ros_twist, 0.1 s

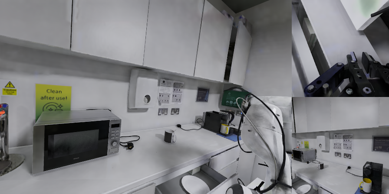R 135 357 -101, 61 -52 -60, -44 40 -80, 19. Camera -132 960 489, 86 -50 -9, -49 -87 10

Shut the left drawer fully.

twist: {linear: {x: 0.001, y: -0.004, z: -0.002}, angular: {x: 0.00, y: 0.00, z: 0.00}}
gripper: {position: 0.019}
